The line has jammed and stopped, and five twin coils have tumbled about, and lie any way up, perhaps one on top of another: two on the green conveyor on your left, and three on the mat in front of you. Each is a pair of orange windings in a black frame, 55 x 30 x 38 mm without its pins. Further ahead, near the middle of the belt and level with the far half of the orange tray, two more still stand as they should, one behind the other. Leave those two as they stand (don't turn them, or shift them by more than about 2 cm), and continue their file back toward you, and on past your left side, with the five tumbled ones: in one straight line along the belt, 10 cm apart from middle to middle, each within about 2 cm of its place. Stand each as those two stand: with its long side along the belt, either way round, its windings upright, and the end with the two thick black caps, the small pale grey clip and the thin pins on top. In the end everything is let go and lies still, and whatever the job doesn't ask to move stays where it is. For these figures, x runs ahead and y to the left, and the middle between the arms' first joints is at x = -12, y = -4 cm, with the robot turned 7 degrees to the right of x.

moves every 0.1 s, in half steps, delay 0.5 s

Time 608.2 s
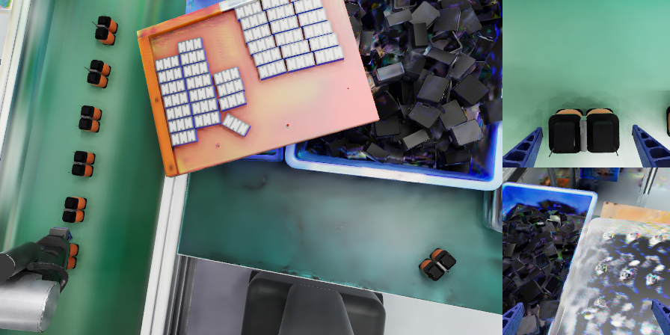C579 R592592274490556582599502511104e604595175 L368669221459591507515500599076e391591154

L504476500e484478503
L504478498
L505478497
L504486498
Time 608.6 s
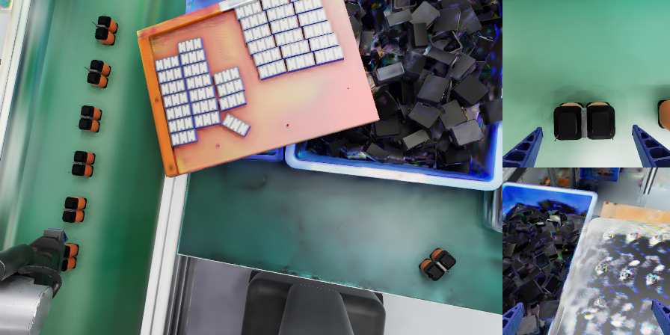C579 R592592274490556582599502511104e604595175 L369664221459591507515500599076e390589153

L500494500
hold
hold
hold
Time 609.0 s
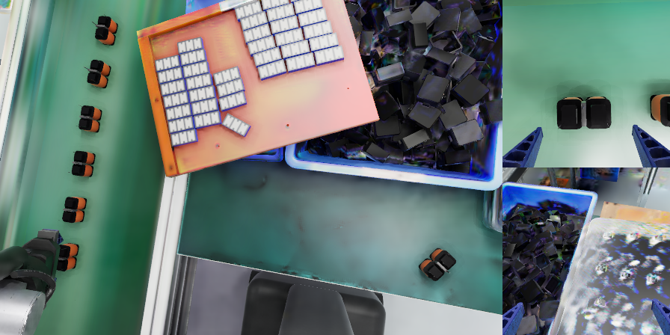C579 R592592274490556582599502511104e604595175 L370659221459591507515500599076e388586153

hold
L499500507e498502505
L499500531506504504500e495506513
L499498569516510506500e494510525
L503494600522516509500e492514535
L506484630531522514500e490518549
L518474655536528516500e490518558
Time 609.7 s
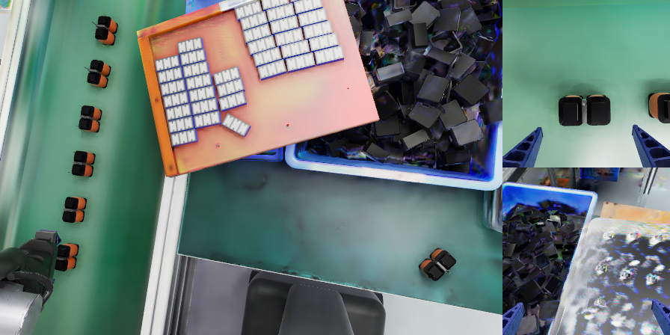C579 R592592274490556582599502511104e604595175 L370658221458591507515500599076e387585154

L529458674541532516500e490518569
L546438691546536518500e490516578
L566418697548542522500e491510584
L589398694551548524500e494504587
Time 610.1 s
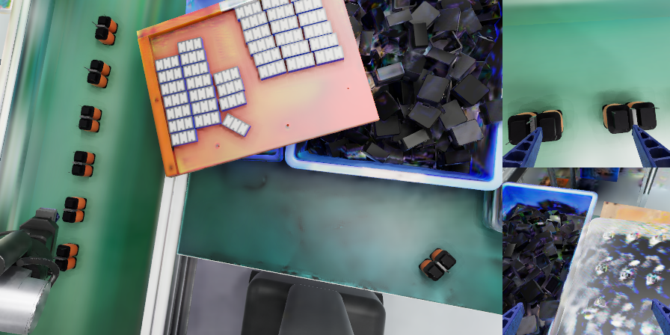C579 R592592274490556582599502511104e604595175 L370656237454586522524488596076e386587160

L609380685552552526500e497498588
L631370666550556527500e500492589
L650362644549558530500e502484588
L663364616547560533500e503478582
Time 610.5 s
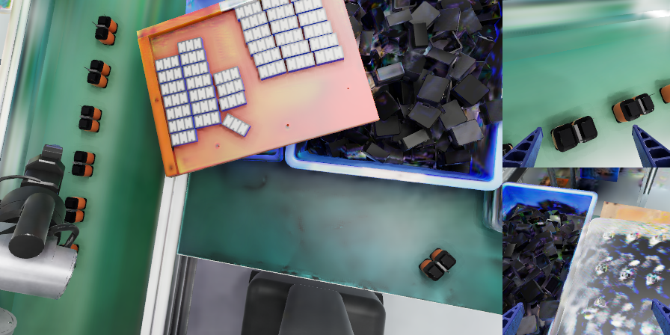C579 R592592274490556582599502511104e604595175 L376645274453567558549465580076e384590173

L669372586543560535500e505474577
L667388558538558538500e506468570
L659408533534554539500e506464564
L646426515530550539500e507464557
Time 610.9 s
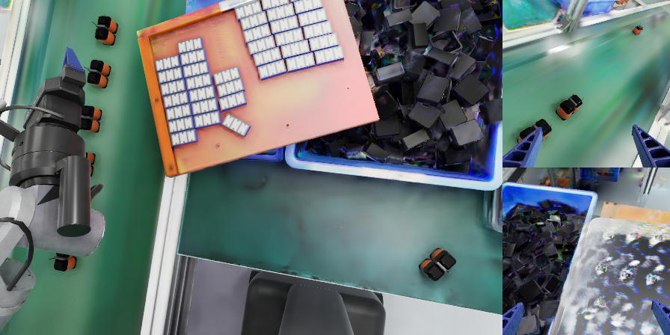C579 R592592274490556582599502511104e604595175 L400619311473530592581455538076e383589191

L630450503523544540500e507464548
L608466495520538537500e506466541
L586480490515532533500e506470531
L562492491513524527500e505476524
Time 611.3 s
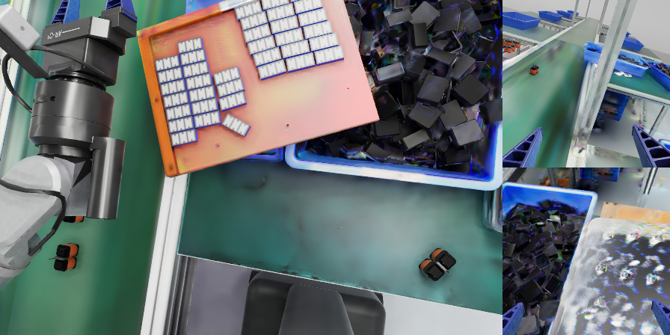C579 R592592274490556582599502511104e604595175 L434593327512498599596475488076e384583206

L543496493509516520500e504482518
L524502495504510514500e502488510
L510500498503504505500e502496504
hold
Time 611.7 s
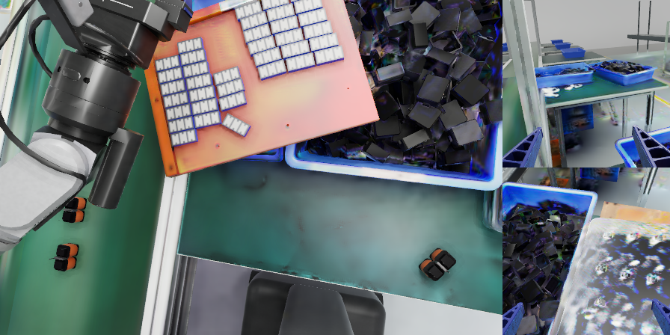C579 R592592274490556582599502511104e604595175 L458583327541489591591502459076e385577214

hold
hold
hold
L511506499498502501500e504502505
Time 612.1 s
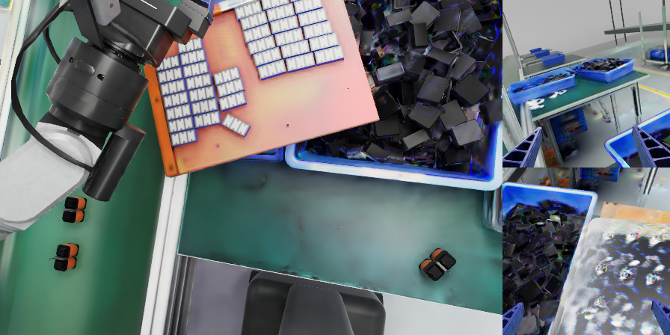C579 R592592274490556582599502511104e604595175 L467582325554491584584518448076e386573218

L539522495496510502500e512510512
L581542484490522502500e524522524
L620562468485532505500e538532533
L655572449483542506500e554538543
L687584423483552510500e569538554
L708592393483560515500e585534559
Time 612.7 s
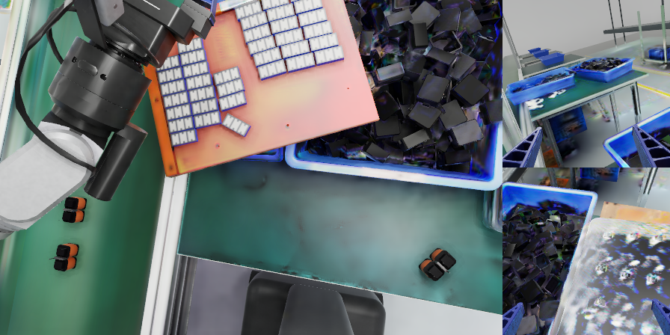C579 R592592274490556582599502511104e604595175 L468583326554491584583519448076e386573218

L716598358482568522500e600528561
L708600327485574529500e613516562
L684602303491578537500e622504557
L648608289495578542500e629496548
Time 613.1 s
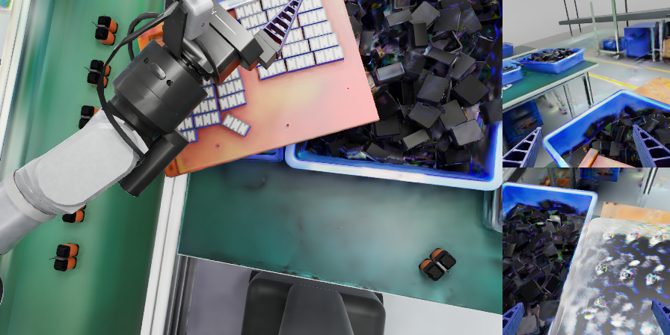C579 R592592274490556582599502511104e604595175 L497597317575502566565515426076e396580226

L602610290502576546500e628486537
L557612307507572552500e625478525
L518608337514566553500e620474514
L488596371517558550500e606472505
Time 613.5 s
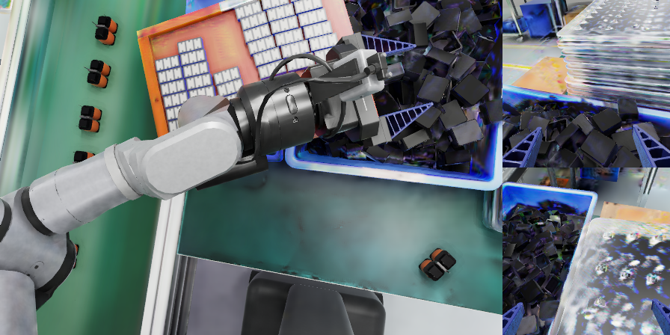C579 R592592274490556582599502511104e604595175 L540617284595524520518512402076e417585238

L469584406517548545500e591472497
L463566440518538538500e574474494
L467546467516528530500e554480492
L478526486510516517500e531490494
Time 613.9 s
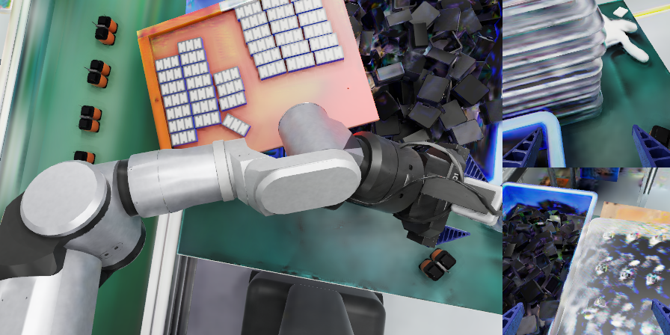C579 R592592274490556582599502511104e604595175 L559640242578555471461509408076e442583245

L492510497503506507500e510496498
L496504502
hold
hold
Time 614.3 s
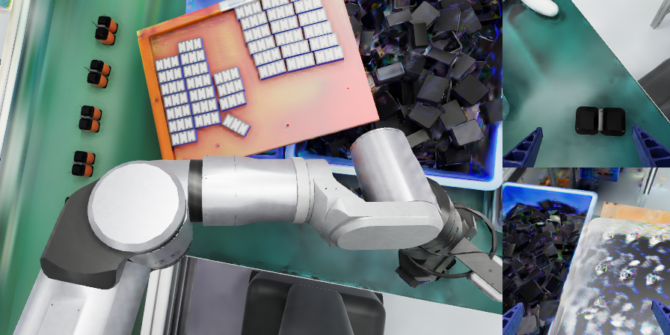C579 R592592274490556582599502511104e604595175 L554655224549577459433502426076e459578245

hold
L503510496
L505520496
L504528494
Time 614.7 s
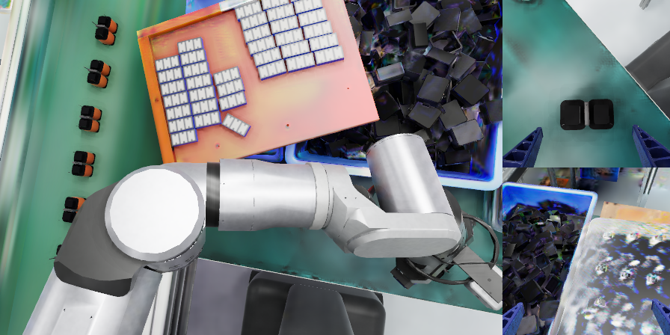C579 R592592274490556582599502511104e604595175 L552659223539582459428500430076e463577244

L503530496
L504530494
L504530494
L504528494
L505528496
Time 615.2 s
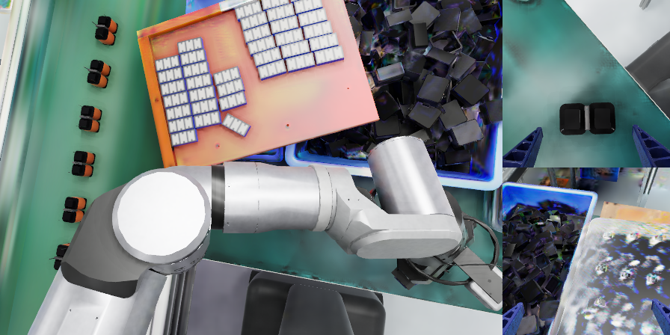C579 R592592274490556582599502511104e604595175 L552661222539582459428500431076e465578243

L503522496
L501518497
L499512498500500500466
L499506498500500500466
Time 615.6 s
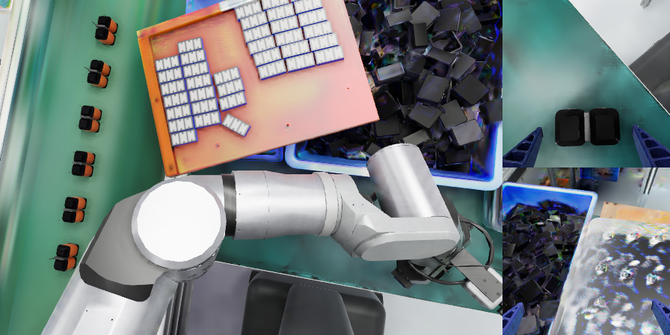C579 R592592274490556582599502511104e604595175 L554666221539582459428500431076e467581241

L500504500500500500479
L500502500500500500489
L500502500500500500489
L500502500502500499489
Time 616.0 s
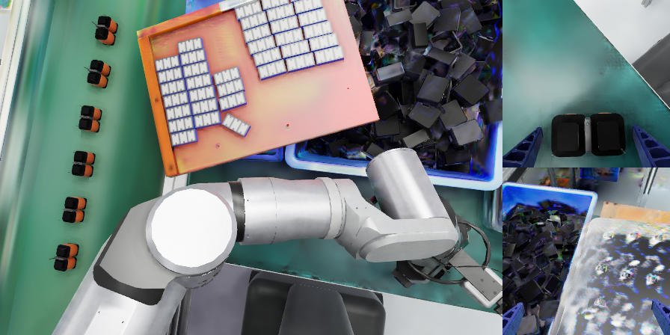C579 R592592274490556582599502511104e604595175 L554670220539582459428500431070e468584239

L500492500
L500482500
L500474500
L500472500
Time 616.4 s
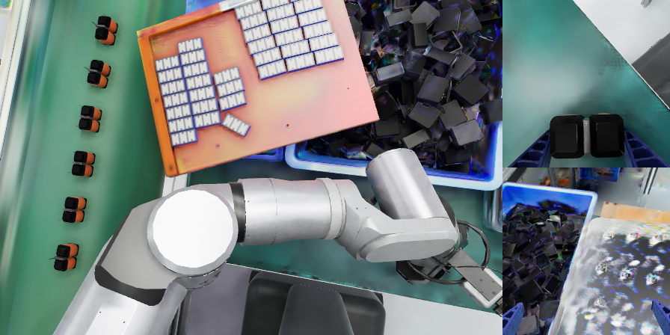C579 R592592274490556582599502511104e604595175 L554670220539582459428500431055e468584239

L503470501
L503470501
L502470499
L502472499
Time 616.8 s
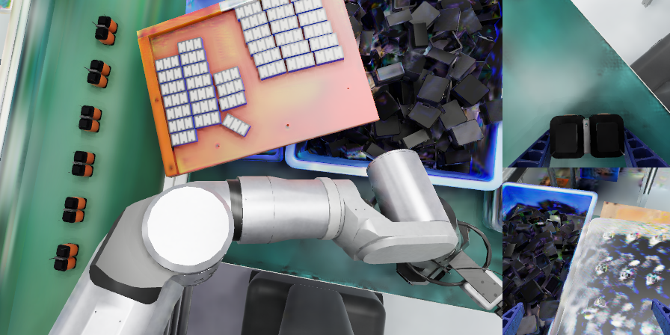C579 R592592274490556582599502511104e604595175 L554668220539582459428500431055e467583240

L502482499
L502492499
hold
hold
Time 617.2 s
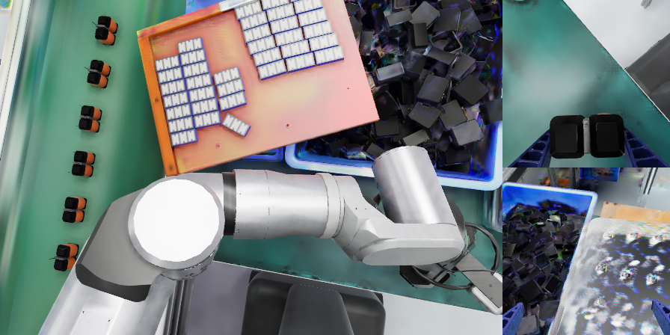C579 R592592274490556582599502511104e604595175 L554663220539583460428500431055e466580242

L496492497495498498490e492502502
L484480490485498496490e469512506
L466466483472498491490e442526508
L453444480461496483490e412534506
